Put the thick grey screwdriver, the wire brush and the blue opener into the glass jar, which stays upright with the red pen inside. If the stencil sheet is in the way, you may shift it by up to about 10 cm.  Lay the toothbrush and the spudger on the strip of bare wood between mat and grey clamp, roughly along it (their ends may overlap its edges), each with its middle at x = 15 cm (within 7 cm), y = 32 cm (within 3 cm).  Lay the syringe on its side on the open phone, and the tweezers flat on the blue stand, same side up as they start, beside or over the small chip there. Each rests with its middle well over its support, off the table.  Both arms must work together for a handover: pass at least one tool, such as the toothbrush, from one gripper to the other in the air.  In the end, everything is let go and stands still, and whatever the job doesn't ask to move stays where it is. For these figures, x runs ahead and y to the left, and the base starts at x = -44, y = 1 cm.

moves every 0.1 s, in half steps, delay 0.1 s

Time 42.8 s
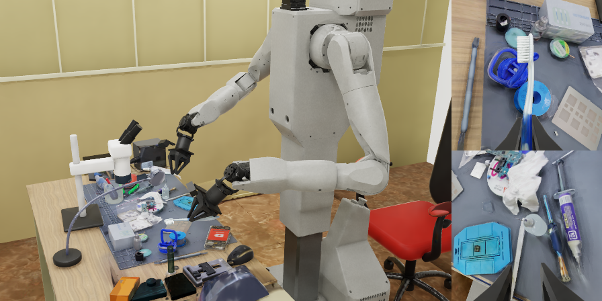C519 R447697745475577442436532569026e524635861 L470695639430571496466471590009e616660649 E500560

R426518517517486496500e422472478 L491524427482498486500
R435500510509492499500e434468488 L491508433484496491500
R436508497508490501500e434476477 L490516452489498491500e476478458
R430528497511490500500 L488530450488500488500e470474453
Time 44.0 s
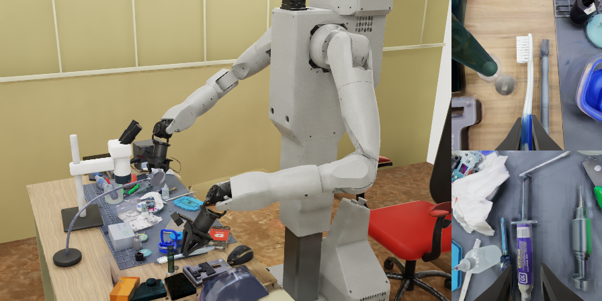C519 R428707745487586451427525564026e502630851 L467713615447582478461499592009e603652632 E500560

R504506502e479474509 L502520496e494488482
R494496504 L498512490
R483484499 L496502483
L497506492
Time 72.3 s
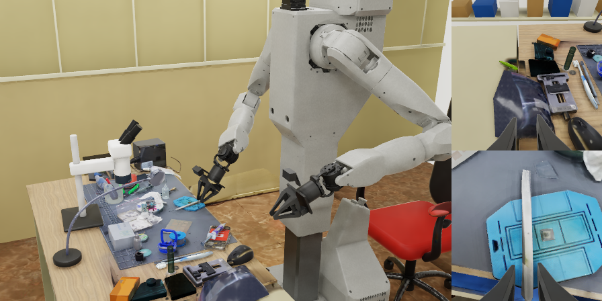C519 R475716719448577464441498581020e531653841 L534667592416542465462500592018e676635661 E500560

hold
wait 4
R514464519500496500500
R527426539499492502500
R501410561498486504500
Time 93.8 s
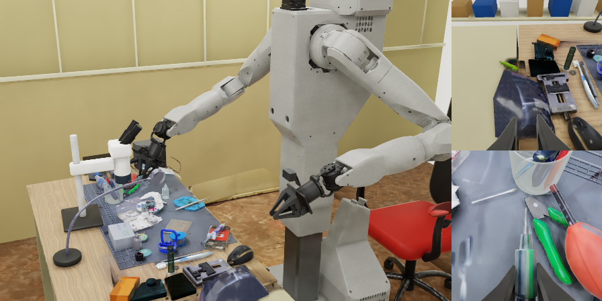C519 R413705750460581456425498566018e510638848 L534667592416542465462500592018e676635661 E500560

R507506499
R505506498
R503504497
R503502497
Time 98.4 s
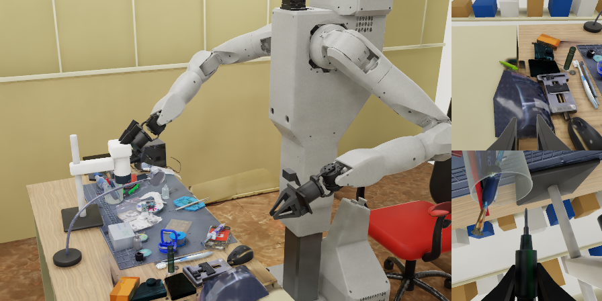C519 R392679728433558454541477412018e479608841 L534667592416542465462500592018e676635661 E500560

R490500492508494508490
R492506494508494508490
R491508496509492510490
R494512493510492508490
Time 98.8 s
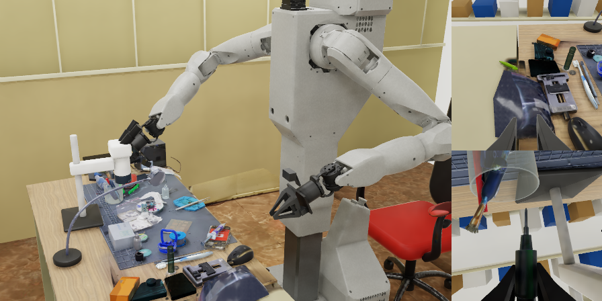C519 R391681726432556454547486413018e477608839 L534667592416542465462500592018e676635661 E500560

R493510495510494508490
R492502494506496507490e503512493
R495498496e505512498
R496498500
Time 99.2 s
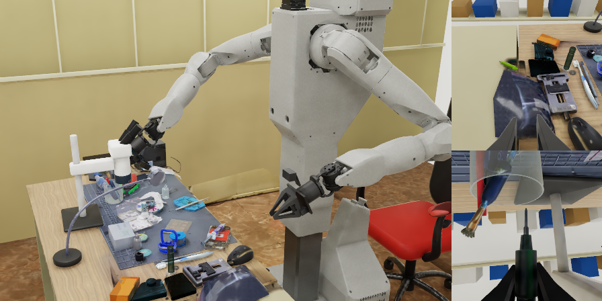C519 R390682725431555453552493415018e477609837 L534667592416542465462500592018e676635661 E500560

R500508504
R498504504
hold
hold
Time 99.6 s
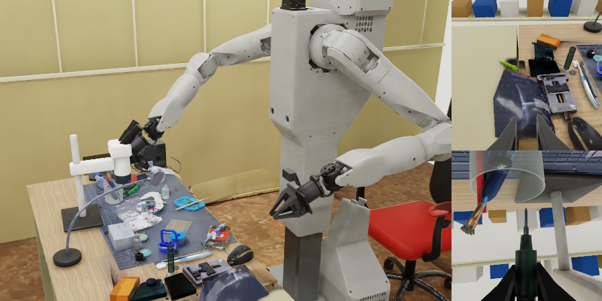C519 R390682725431555454552493415018e477609837 L534667592416542465462500592018e676635661 E500560

hold
R498524499
R495544496
R499540497
R507540494
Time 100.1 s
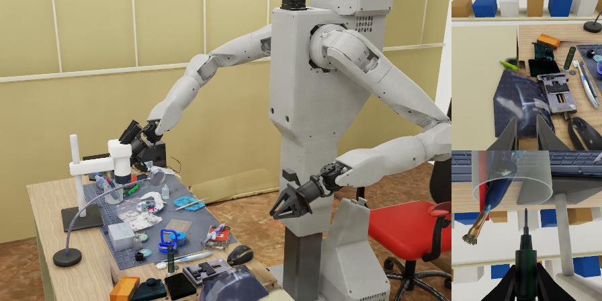C519 R388686725430555454551493414018e477611835 L534667592416542465462500592018e676635661 E500560

R505532493
R499530497
R502526496
R502518496
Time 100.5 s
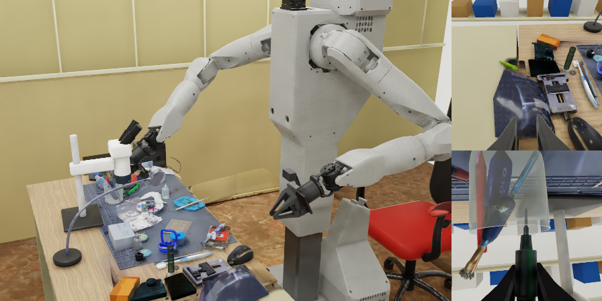C519 R389693725431556454552493415018e477614833 L534667592416542465462500592018e676635661 E500560

R501516498
R501514498e509516495
R501516498e509518495
R505522498
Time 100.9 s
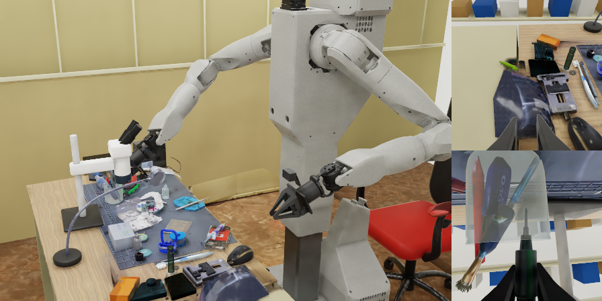C519 R389695724430555454552493415018e478616832 L534667592416542465462500592018e676635661 E500560

R507520499
R503508499500500500514
R501502498500500500510
R498500499500500500508
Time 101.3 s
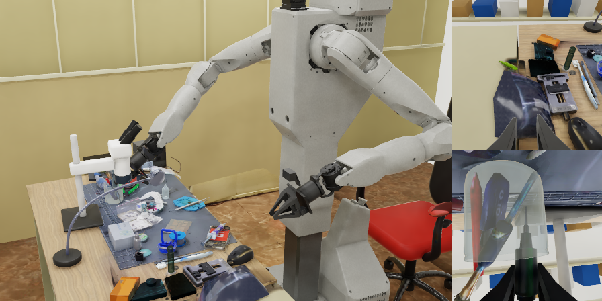C519 R390698724431555454552493415024e479618831 L534667592416542465462500592018e676635661 E500560

hold
hold
hold
hold
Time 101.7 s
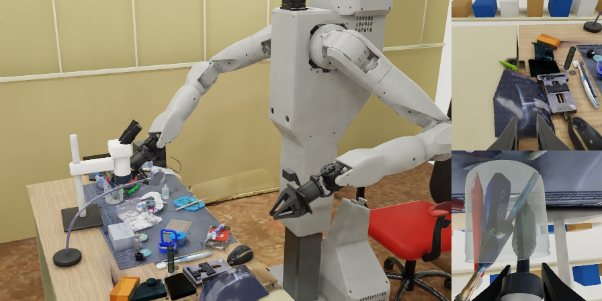C519 R389698724431555454552493415028e479618831 L534667592416542465462500592018e676635661 E500560

hold
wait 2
R508488508500500500508
R516476513500500500508
R528460521500500500505
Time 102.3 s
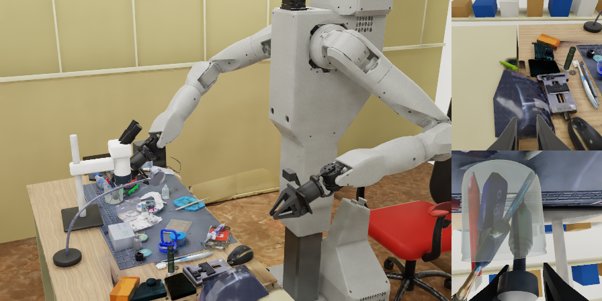C519 R391697723431555453552493415032e479617832 L534667592416542465462500592018e676635661 E500560

R525452539
R530442554502502501525
R534432560499502502525
R539430566499502502515
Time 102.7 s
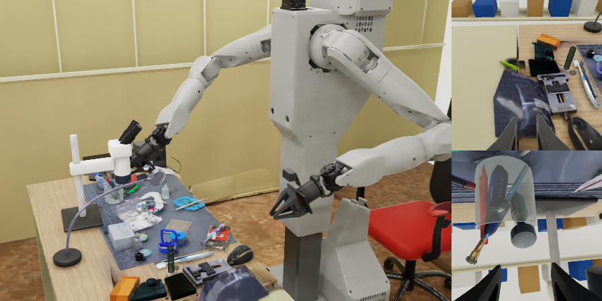C519 R399688728432556453553493415051e481612842 L534667592416542465462500592018e677635661 E500560

R542436572
R543440574
R543440574
R522462551
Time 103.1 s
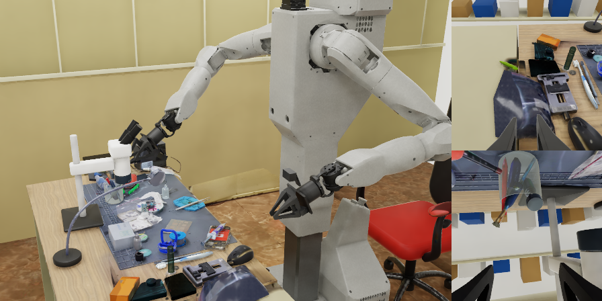C519 R408676740432555452553492415059e487604856 L534667592416542465462500592018e677635661 E500560

R504484526
R495498507
R500500494
R502498496
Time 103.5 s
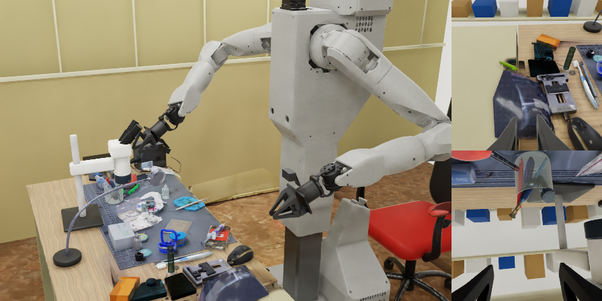C519 R409673747430555454551493414059e490600862 L534667593416542465462500593018e676635661 E500560

hold
hold
hold
hold
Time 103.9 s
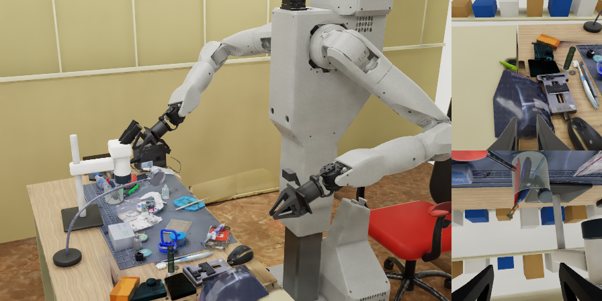C519 R409673746431555454552493415059e490600862 L534667592416542465462500593018e676635661 E500560

hold
hold
hold
hold
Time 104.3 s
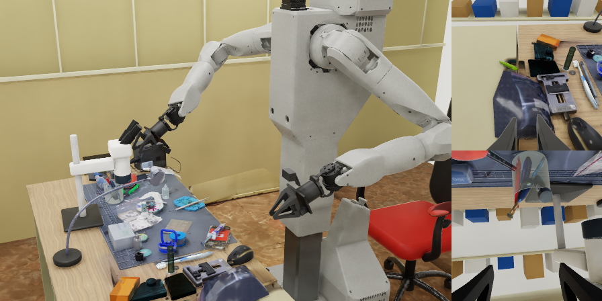C519 R409673746431555454552493415059e490600862 L534667592416542465462500593018e676635661 E500560

hold
hold
hold
hold
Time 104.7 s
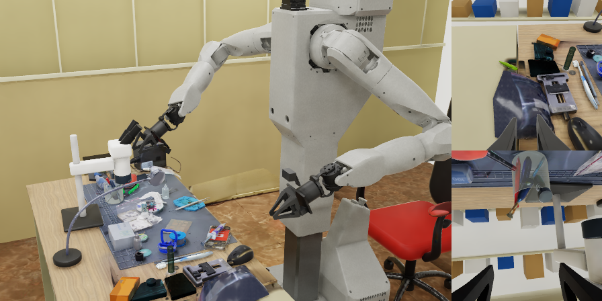C519 R409673746431555454552493415059e490600862 L534667592416542465462500593018e676635661 E500560

hold
hold
hold
hold
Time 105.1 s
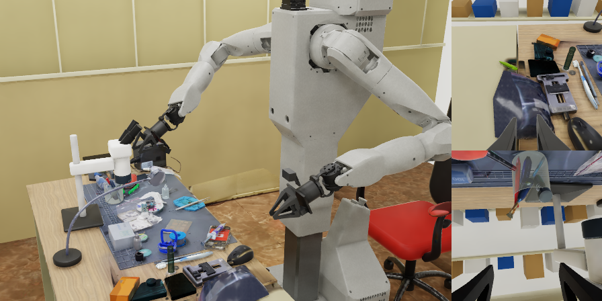C519 R409673746431555454552493415059e490600862 L534667592416542465462500593018e676635661 E500560

done
